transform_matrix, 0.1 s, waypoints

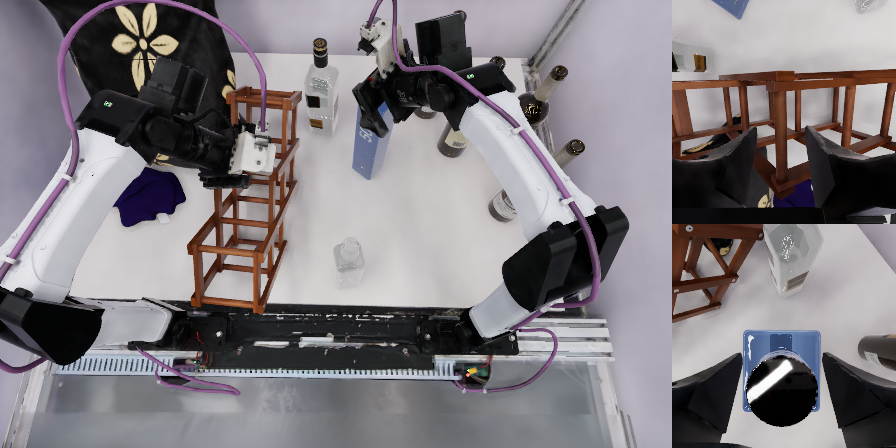R 413 -99 241, 49 58 -65, 78 -63 2, 84. L 278 140 233, 11 -60 -79, -97 11 -22, 46. Camera -32 -23 830, 33 0 -94, 1 -100 0
right matrix: 0.399 0.775 0.490 0.413 0.518 -0.631 0.577 -0.099 0.757 0.023 -0.653 0.241; gripper: 0.084
left matrix: -0.224 -0.968 0.113 0.278 -0.789 0.112 -0.604 0.140 0.572 -0.225 -0.789 0.233; gripper: 0.046

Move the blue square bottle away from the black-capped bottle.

right matrix: 0.425 0.769 0.478 0.414 0.514 -0.640 0.571 -0.097 0.745 0.003 -0.668 0.229
left matrix: -0.202 -0.973 0.108 0.281 -0.808 0.103 -0.581 0.140 0.554 -0.204 -0.807 0.220; gripper: 0.047
